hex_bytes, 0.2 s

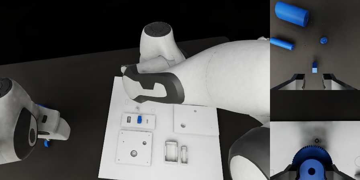R 56 708 455, 0 100 1, 100 0 -9, 32. L -294 698 269, 0 100 1, 100 0 -9, 24. Camera 765, 0 85 53, 100 0 0

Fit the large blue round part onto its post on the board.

7EA7E480A800800800FFF7FB80284A800800800B09
